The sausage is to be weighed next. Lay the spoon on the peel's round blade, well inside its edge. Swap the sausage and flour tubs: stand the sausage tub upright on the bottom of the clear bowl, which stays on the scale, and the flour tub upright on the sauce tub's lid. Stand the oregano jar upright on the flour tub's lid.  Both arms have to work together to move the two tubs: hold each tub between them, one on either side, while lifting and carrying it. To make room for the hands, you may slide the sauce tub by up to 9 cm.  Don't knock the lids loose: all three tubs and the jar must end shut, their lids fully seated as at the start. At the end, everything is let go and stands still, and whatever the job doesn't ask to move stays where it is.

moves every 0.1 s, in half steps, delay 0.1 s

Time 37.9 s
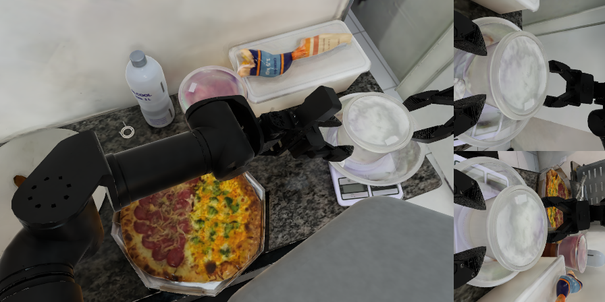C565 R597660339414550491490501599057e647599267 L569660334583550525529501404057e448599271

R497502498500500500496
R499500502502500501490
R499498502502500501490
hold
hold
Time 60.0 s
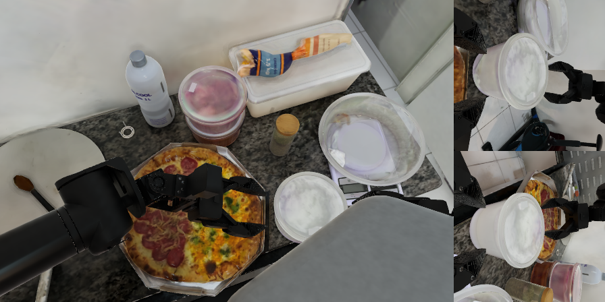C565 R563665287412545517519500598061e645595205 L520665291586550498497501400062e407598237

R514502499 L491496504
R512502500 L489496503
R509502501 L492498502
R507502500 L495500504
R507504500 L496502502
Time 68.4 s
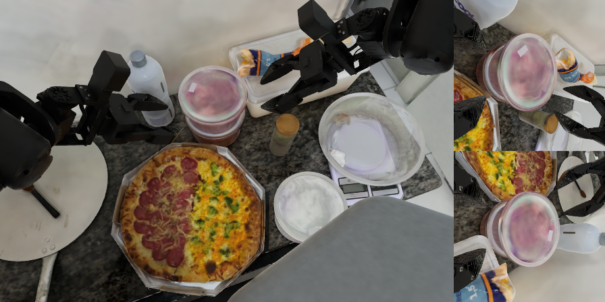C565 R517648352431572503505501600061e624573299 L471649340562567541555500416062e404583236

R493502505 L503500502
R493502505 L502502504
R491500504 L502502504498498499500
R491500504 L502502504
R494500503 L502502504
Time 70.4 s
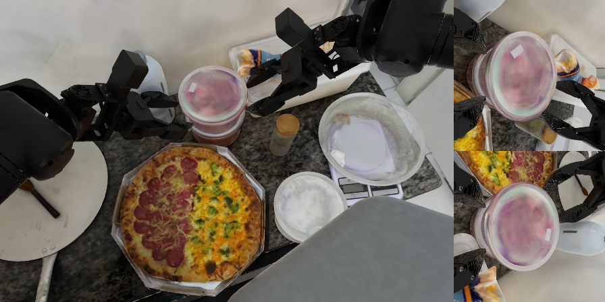C565 R509654354431572502504501600061e617575304 L476654345562567542556500417062e407585242

R491504499 L509504505
R493500500501500498494 L508502502500500500494
R493500500501500498494 L506500501500500500494
R493500500500500500495 L508500502500500500494
R490498497 L509500501
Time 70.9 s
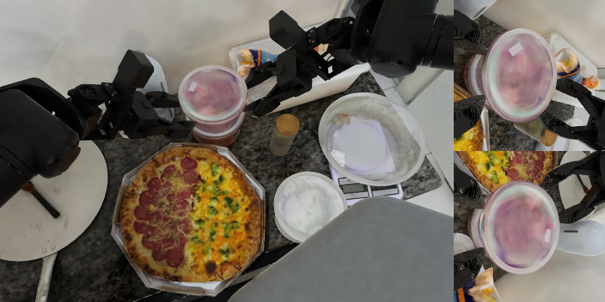C565 R507655354432573503505500600058e615575305 L478655346561567542556500417058e408586243

R491496495 L509498501
R491494495 L510496499
R491490495 L510492499
R491486495 L510488499
R491474495 L510476499
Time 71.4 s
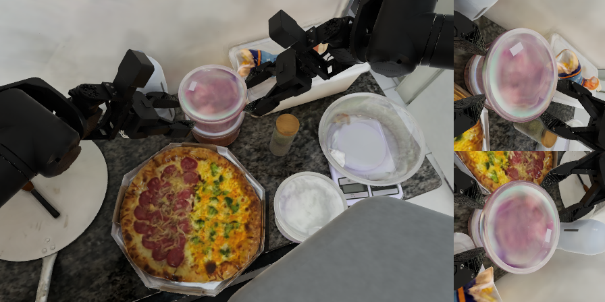C565 R507655354432573503505501600057e615575305 L478655346561567542557499418057e408586243

R491464495 L509466501
R492456498 L510458503
R490456497 L511456502
R490460497 L509460501
R490472497 L509472501
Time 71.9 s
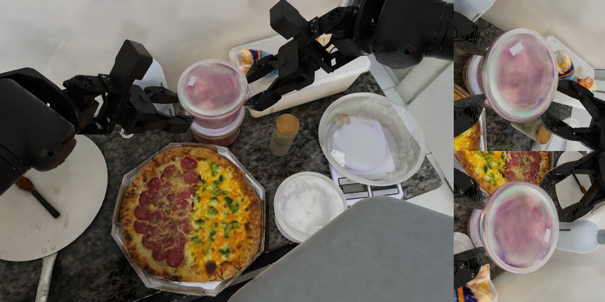C565 R507649355432574503505501600057e616572305 L477649346560568542557499418056e408583243

R490484494 L512484500
R491490492 L512488500
R491490492 L512488500
R491490492 L512490500
R491490495 L512488500
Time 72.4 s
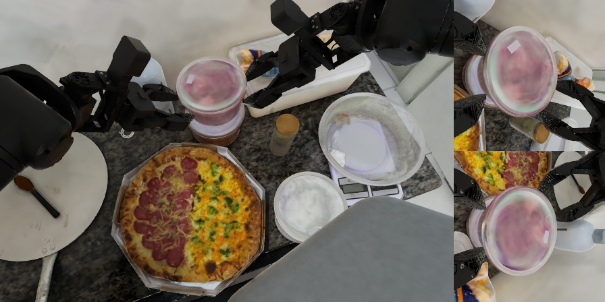C565 R507648355432573503505500600056e616572305 L477648346560568542557499418056e408582243

R491490495 L512490500
R491490495 L512490500
R491490495 L510490499
R491490495 L510490499
R491490495 L512490500
R491490495 L512490500
R491492495 L510492499
R492492493 L510492499
R492492493 L510492499
R491492495 L510492499
R491494495 L510494499
R492494493 L510494499
R492482493 L511482497503502499500
R492470490 L512470495
R492462490502498504500 L510460494504502500500
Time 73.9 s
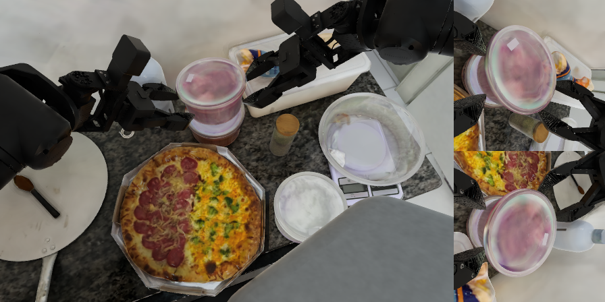C565 R507646354432574503506501600056e616571304 L477646346560568542557500418056e408582243

R492460490 L509460496
R492462490 L510462494
R492462490503498502500 L509462496503502499500
R492462490 L512462495
R492464490502498504500 L512462495504502500500
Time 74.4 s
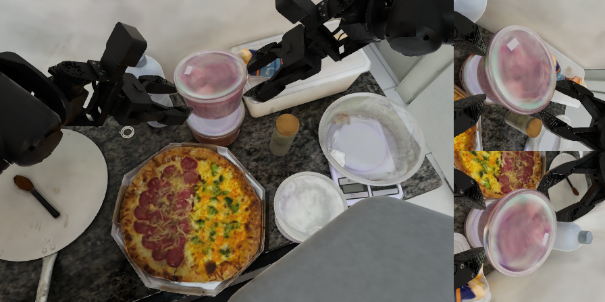C565 R508639354432573505506499600056e618568303 L478639345560568543557502418056e407578241

R493474491 L511474497
R498476492 L516476496
R502472489 L519472495
R501472491 L518472497
R508478491 L525478496
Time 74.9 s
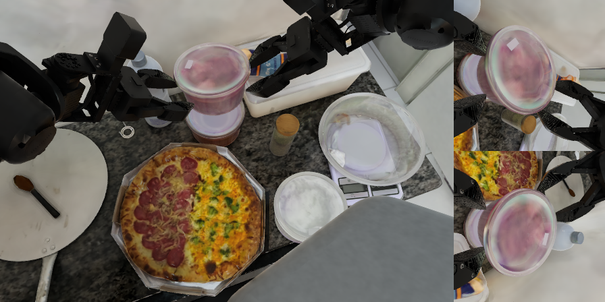C565 R509633353431572505506498600056e620567301 L479633344559567544557503418056e407576241

R516484489 L534484494
R518484490 L536484493
R518490490 L536488493
R521494487 L540492491
R524498486 L543494490
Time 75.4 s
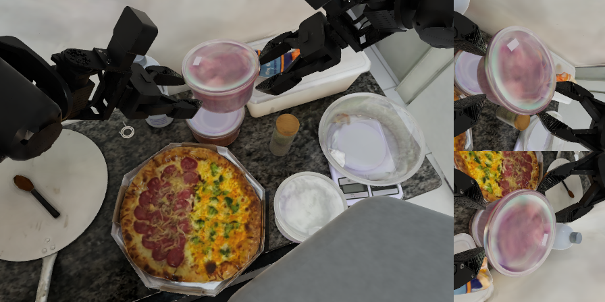C565 R514631352431572506506498600056e624567298 L484631344559567545558503418056e408575242

R524498486 L543494490
R524498486 L543494490
R524498486e525516482 L543496490
R524500486e525516482 L543496490
R514498487 L533496491
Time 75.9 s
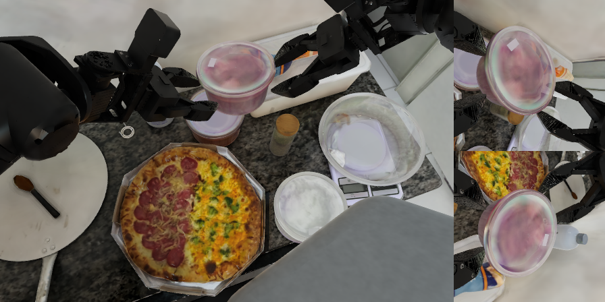C565 R521631350431572506506498600056e630569294 L491630342559567545558504418056e409575244

R514498487 L533496491500504500500
R520498486499500502500 L537496492
R524498486 L543496490
R522498485 L541496489
R522498485 L540496491
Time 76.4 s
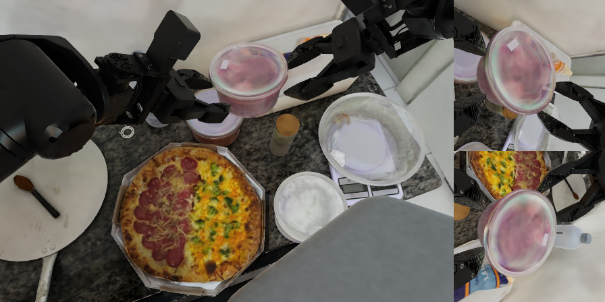C565 R528631349431572506507498600056e635571290 L498630341559568544557504418056e411574247

R524500486 L540496491
R524500486 L541496489499504497500
R514500487 L533496491
R514498487 L532498493
R520498486 L536498491
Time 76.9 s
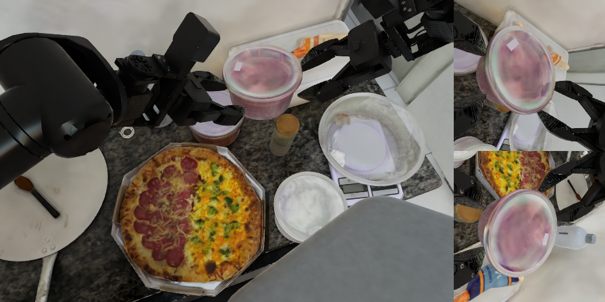C565 R534631348431572506507498600056e639573285 L504630340560567544557503418056e413574250

R522500485 L541496489
R522500485 L541496489
R522498485 L540496491
R522498485 L538496490501504498500
R522498485500500500500 L538496490
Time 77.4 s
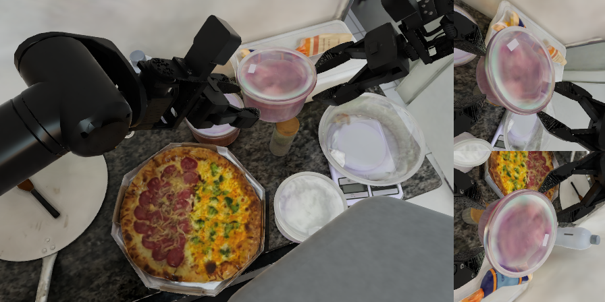C565 R542631346431572506507498600056e643575280 L511630338560567543556503417056e416575253

R514500487 L533498491
R516500489 L533498491
R520500486 L536498491
R522500485 L538498490
R521500487 L538498490
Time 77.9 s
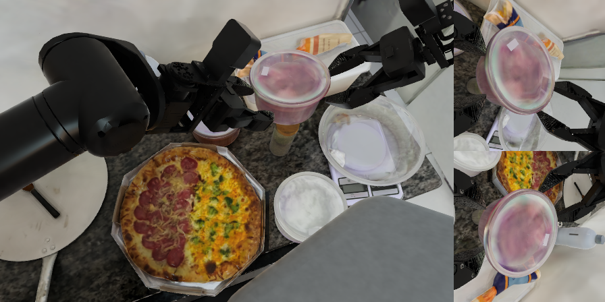C565 R548631344431572507508498600056e646577275 L518630337560567543556503417056e418575255

R521500487 L537498492
R521502487 L537500492500504500500
R521502487 L537500492
R513500486 L529498494
R513502486 L529500494
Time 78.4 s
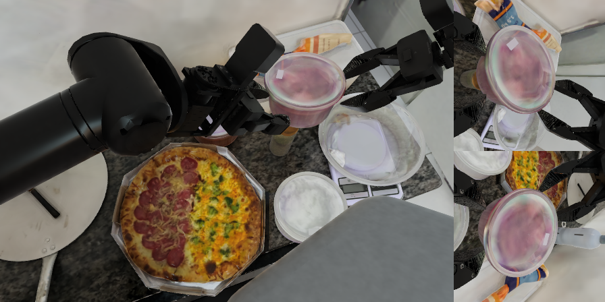C565 R555632343431572508508498600056e648580270 L525631335560568542555503416056e422575259

R515504486 L532502493
R520508486 L536504493
R521510484 L536504493
R521510484 L536504493
R519512483499500502500 L536504493
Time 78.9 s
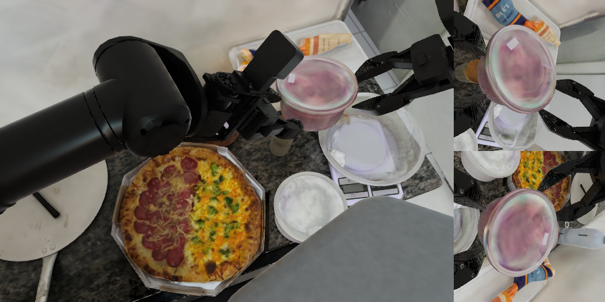C565 R561633342431572508508497600056e650582265 L531632334560568542555504416056e425576261

R519512483 L535506495
R514510485 L528504496
R514510485 L528504496501502498500
R516510484 L533504496
R521512484e507496481 L536506493
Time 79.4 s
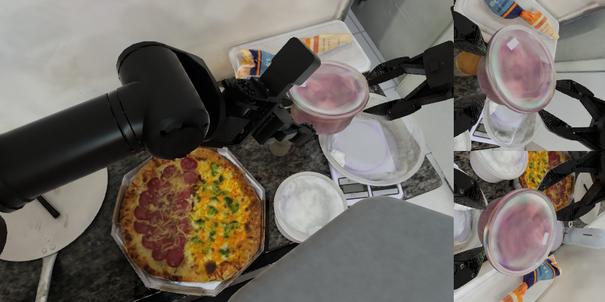C565 R567635341431572509509496600056e652584260 L537634333560568542554504416056e429577264

R521512484e506494482 L536506493
R521512484 L538504494
R521512484 L538504494
R521510484 L538504494
R513508486 L529502494499502497500
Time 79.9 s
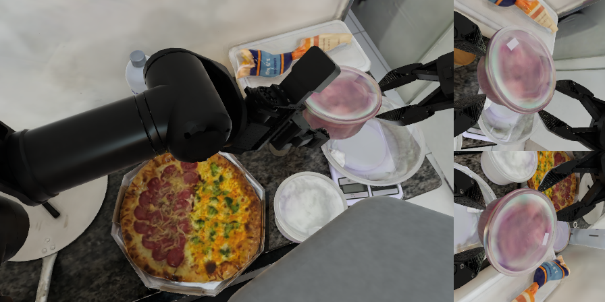C565 R574637339431572509509496599056e653584255 L544637331560568542554504416056e433579267

R513510486 L528502496
R515510486 L533504496
R521514484 L538506494
R521514484 L536506493
R519512483 L537504492501502498500
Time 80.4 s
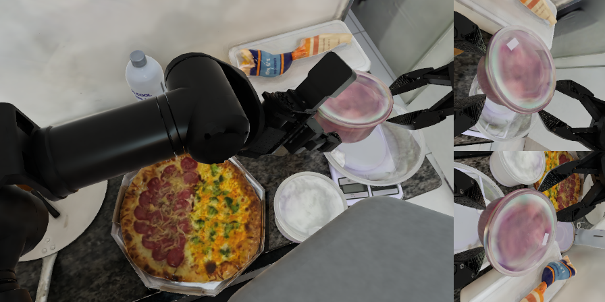C565 R580639338431572509509496600056e654585251 L550639330560568541554503416056e438580269

R521512484 L536504493
R521512484496500502500 L538504494
R513510486 L531502495
R513510486 L529504494
R515512486 L531504495
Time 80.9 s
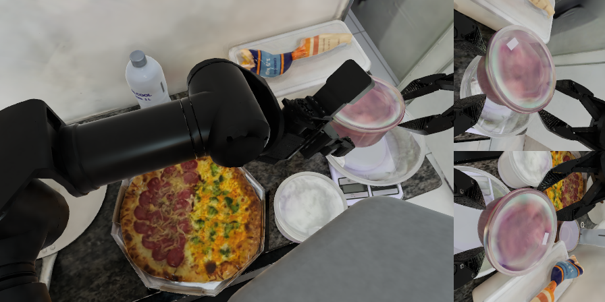C565 R587641336431572509510497599056e654586248 L557641329560568541554504416056e443582272

R519514483 L536506493499502497500
R519514483 L536506493
R521514484 L536506493
R521514484 L536506493
R520514486e502492489 L536506493502502497500
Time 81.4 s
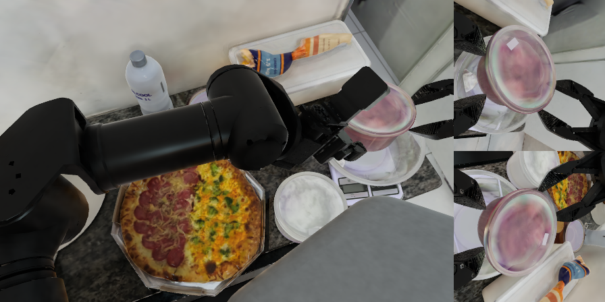C565 R593644335431572509510497599056e654587245 L563643327561568541553503415056e447583273

R513512486e502490492 L530502497
R510514487 L527506497
R509518489 L526512499
R507522488 L525516496
R503524488 L519518495
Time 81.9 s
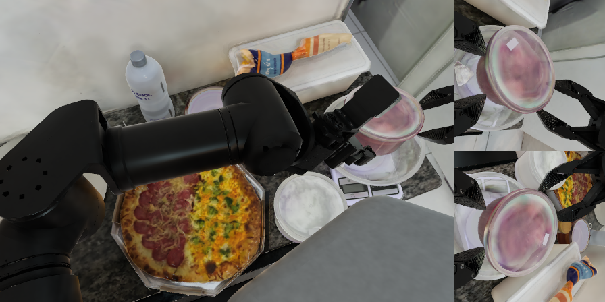C565 R599647334431572509510497599056e655586243 L568646326561568541553503415056e451586274

R497524489 L514518499
R494524490 L512518500
R493524491 L512516500
R492522493 L512514500
R492518493 L510508499
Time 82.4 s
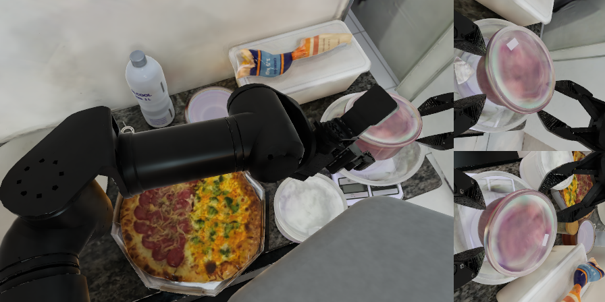C565 R600652333431572509510497599056e655586243 L570652326561568541553503415056e453589275

R492516493 L510508499
R492516493 L510508499
R491516492 L510508499
R491514492 L509506501
R490512494 L509506501
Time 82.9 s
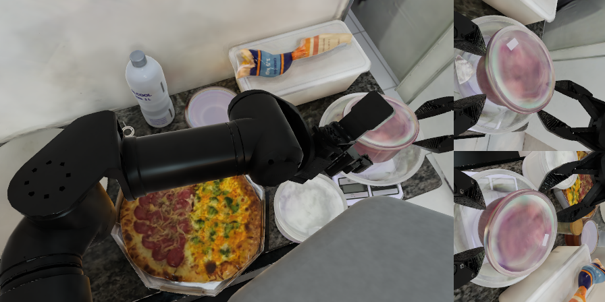C565 R600655333431572509510497599056e655586244 L570655326561568541553503415056e453591274

R490512494 L509504501
R491512492 L508504498
R491510492 L508504498
R490510494 L510504499
R490510494 L509502501
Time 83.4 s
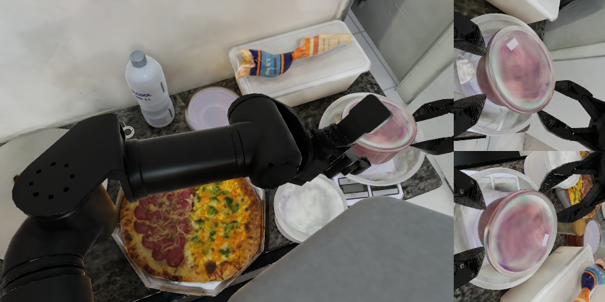C565 R600658333431572509510497599056e654587245 L570657326561568541553503415056e453592274

R490510494 L510502499
R491512492 L510502499e504518498
R491512492 L510504499e504520498
R491510492 L510502499
R490510494 L507500500
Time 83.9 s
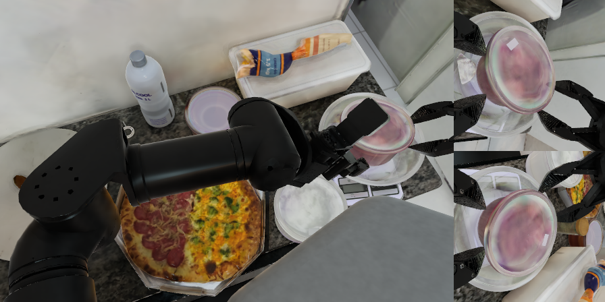C565 R600660333431572509510497599056e654587245 L570659326561568541553503415056e454594274

R490508494 L507500500
R490506494 L507498500
R490504494 L507496500
R490502494 L509494501
R490502494 L509494501
R490502494 L507494500
R490502494 L507494500
R490502494 L509494501
R490502494 L509494501
R490502494 L507494500
R490502494 L507494500
R490502494 L509494501
R490502494 L509494501
R490502494 L507494500
R494496487501498498500 L511494493501502494500
R496492479501498494500 L517492487502502492500
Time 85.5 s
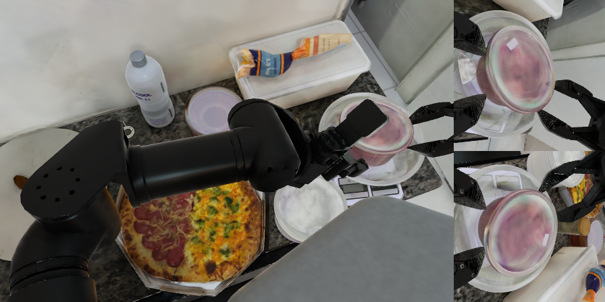C565 R601661333432572509510497599056e654587246 L570660326562567541553503415056e454595274

R494496483 L514498487501502494500
R490504489 L509502493
R487510490 L506506497
R489512491 L508506498
R491508492 L505504499
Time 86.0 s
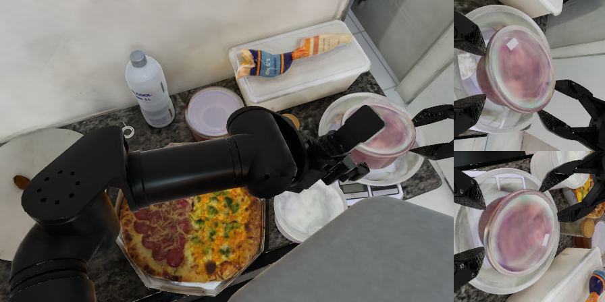C565 R602661331434574510511496599056e655587243 L571661324563566541552502415056e453597273

R492506493 L503502499
R494506494 L501502498e496516495
R499506495 L499502497e494518494
R505506496496500502505 L494502494501500498505
R509504496497500501505 L489500496501500498505
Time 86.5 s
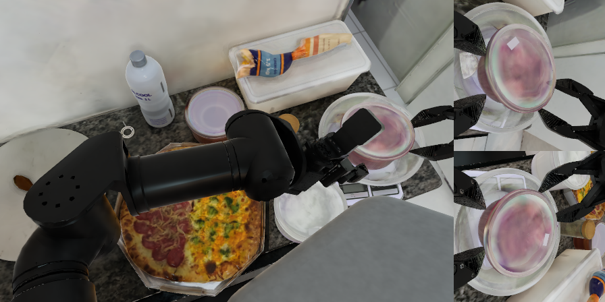C565 R601662331433574509509496599057e655587243 L571662323564565540552502414056e452600272

R518496497 L482494494
R523488497 L477488496
R526480499 L476482493
R529482498 L474482494
R529482498 L471486494
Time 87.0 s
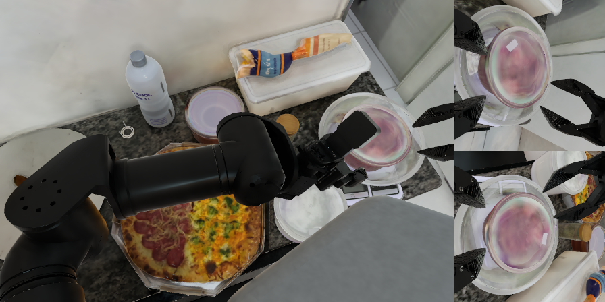C565 R604658330433573508508497600061e655586243 L568659321566564540551501414060e447599271

R528484500 L471486494
R528486500 L474488497
R519494499 L484496500
R512502500 L489502503
R507506500 L491506504
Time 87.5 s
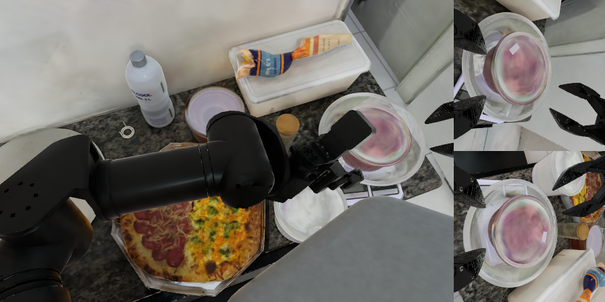C565 R608654330433574508508496600061e655586241 L565655319566564540551501414060e443597270

R507506500 L491506504
R507506500 L490506506
R507506500 L490506506
R507504500 L494506503
R505504499 L496504502
R503504499 L497504501
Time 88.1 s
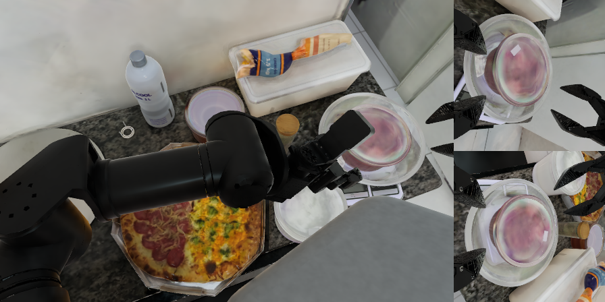C565 R609654330433574508509497600061e655586241 L564655319565564540552501414060e443597270

L499502502
hold
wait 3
R492498490501500503500 L492498493
R485496482 L484494488
R480496474500500504500 L480492483
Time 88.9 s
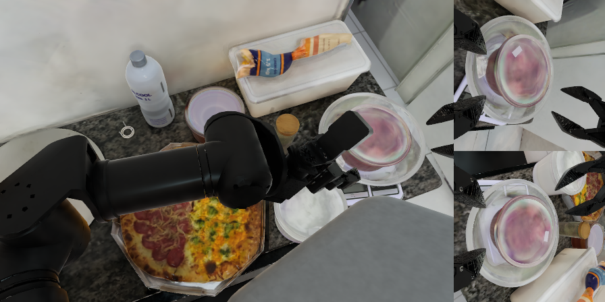C565 R608655329433573509510497599061e655587239 L563655318565564541552502415060e442597269

R477496475 L480488483
R477496475500502504500 L481488482
R477494475 L480488483500502500500
R480496474500500504500 L482490483
R480494474 L481488484501502498500
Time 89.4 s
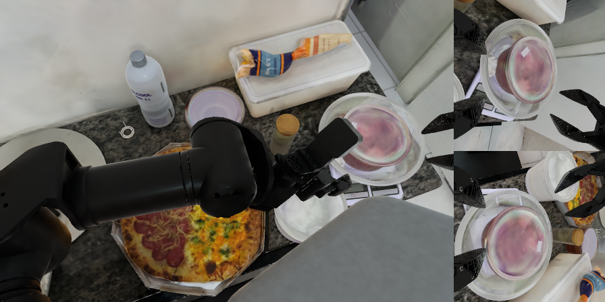C565 R604654323430571510511497599061e654587233 L557654315565565540551502414060e436596267

R485496482 L488492488
R485496482501500503500 L485494489
R482496480500500504500 L484494484
R480496474500500504500 L481496482499502497500
R478496473500500504500 L482496480
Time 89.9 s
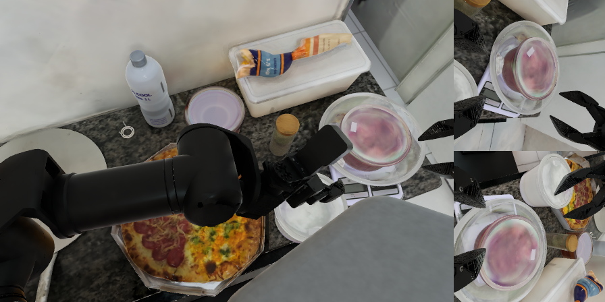C565 R600653318429569510512497599061e654587228 L553653311565564540551502414060e432596264

R478498473 L481498482
R478498473500502504500e497486477 L482498480
R478496473e497484477 L480498479500502500500
R481496473500500504500 L480498479
R485496482 L487500486
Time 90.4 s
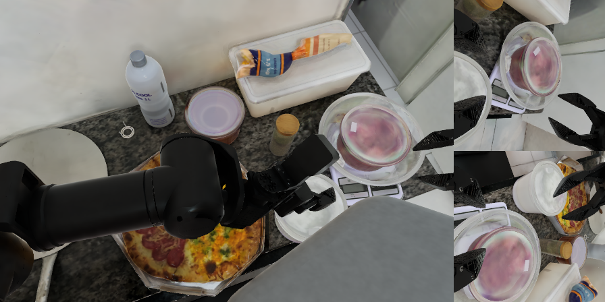C565 R595653312426567511513498599061e653585223 L548652307566564539550501413060e426596260

R485498482 L486500487
R481496477499500502500 L482500483499502497500
R478496473500500504500 L480500479
R478496473 L480500479
R478496473500500504500 L483498478500502500500
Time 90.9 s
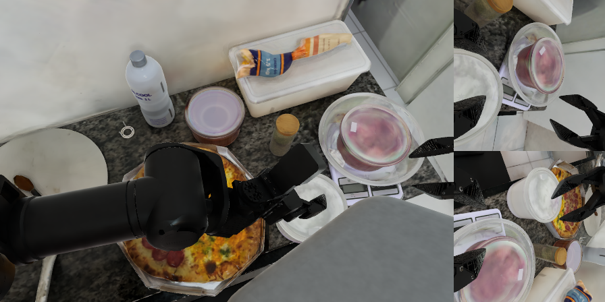C565 R592652307425565512514498599061e652585218 L544652303567564539549501413060e421595256

R478496473 L482498480
R478496473500500504500 L480500479
R477496472 L480500479500502500500
R486498480498500503500 L487500486
R485498482 L487498486
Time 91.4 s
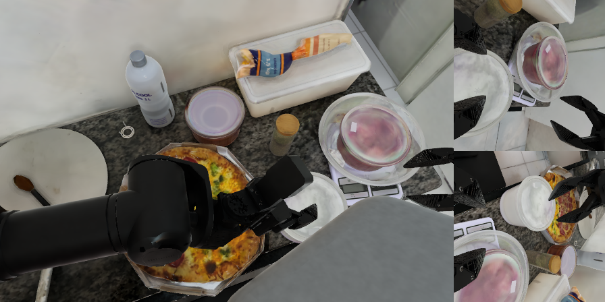C565 R587651302423563513514498599061e650584212 L539652299567563538548501412060e416595251

R481498477500502504500 L482498483499502497500
R477498472 L480498479
R479498472500500504500e492484482 L479500481
R478496473e493482484 L481500477
R479498472498500503500 L480500479500502500500
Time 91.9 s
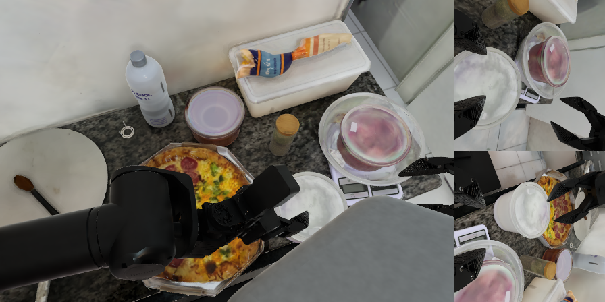C565 R583650297421560514516498599061e648583208 L534652295568563537547501412060e412594246

R477498472500500504500 L480500479
R477498472 L480498479
R483498481 L487498486498502499500
R485504486500500504500 L489502487
R479512488 L485506486
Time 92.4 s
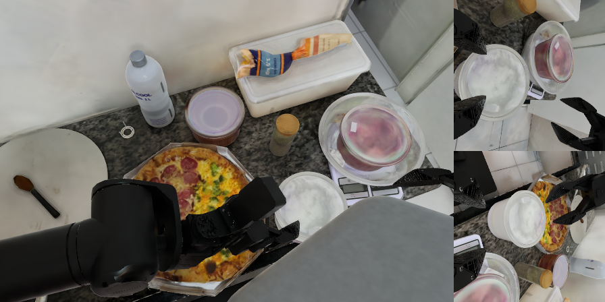C565 R579650292420558514516499599061e646581204 L530652290569563536546500411060e408594240

R476518486500502504500 L482510480501502498500
R473516487 L483510478
R475514488499500506500 L481512477
R473512487500500507500 L483510478
R475516488 L483510478498502499500
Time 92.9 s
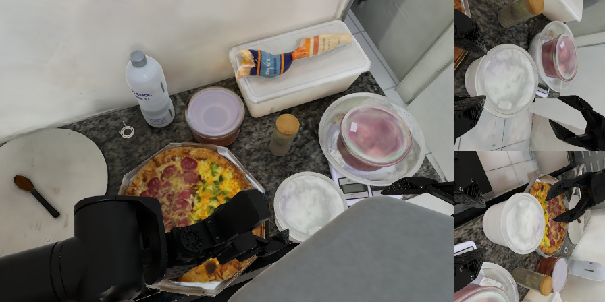C565 R574654289418556515518499598061e646583203 L525655287569563536545501411060e404594234

R479514488e503496506 L485508482
R481512493500500504500e506500513 L493512489
R484516495 L500516493
R487518499 L501518494
R488516500501500503500 L500518496499502497500
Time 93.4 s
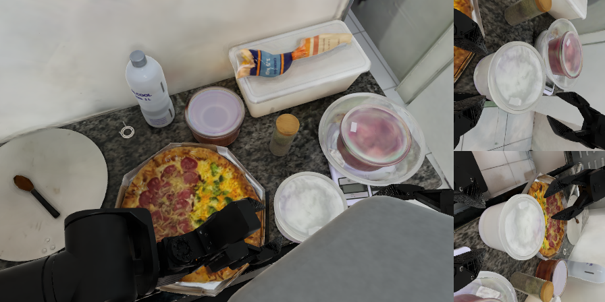C565 R569659288417554516519500598061e647584205 L522658284570562535544501410060e402595229

R488514500 L499518497
R490512501500500504500 L498518496
R490510501 L499514497
R493512500 L501512498
R493508500 L501510498
